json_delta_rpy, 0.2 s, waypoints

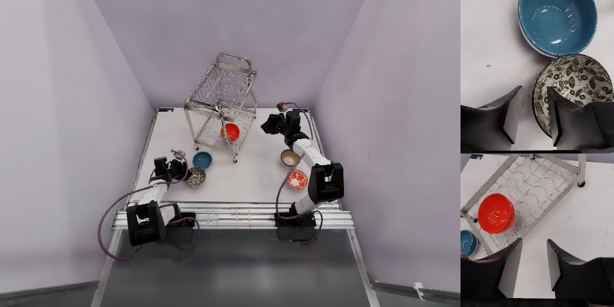R 449 -170 217, 79 50 -36, 40 -86 -32, 35. L 249 268 51, 65 -43 -63, -36 -90 24, 37. Camera -191 9 982, 52 1 -86, 0 -100 -2

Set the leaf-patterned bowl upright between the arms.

{"right": {"grip": 0.42}, "left": {"position": {"x": 0.0, "y": 0.1, "z": 0.0}, "grip": 0.37}}
